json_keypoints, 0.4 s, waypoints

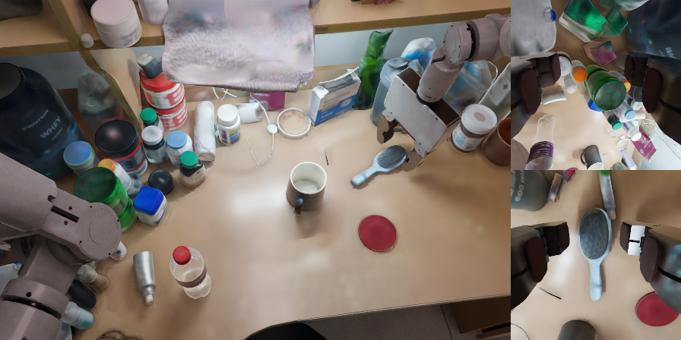R 566 -397 51, 11 -11 -99, -92 -39 -6, 82. L 441 436 249, 28 0 -96, 96 -2 28, 102. Camera 71 50 991, 46 -7 -88, -15 -99 0
{"right": {"points": [552.8, -383.3, 169.1, 612.7, -377.0, 53.5, 518.9, -416.8, 47.8]}, "left": {"points": [407.4, 436.1, 364.0, 499.5, 434.3, 265.9, 382.5, 436.8, 231.8]}}

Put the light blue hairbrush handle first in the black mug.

{"right": {"points": [545.8, -349.4, 150.2, 611.8, -366.7, 39.1, 518.6, -408.5, 37.2]}, "left": {"points": [407.6, 436.3, 364.0, 499.6, 434.4, 265.8, 382.5, 437.0, 231.8]}}
